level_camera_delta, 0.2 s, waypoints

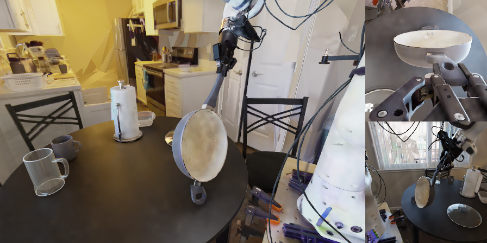R 153 117 735, -23 80 -56, -72 -52 -46, 29. Camera 527, 0 41 91, 100 1 0

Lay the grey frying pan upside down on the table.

R499502499516446538471
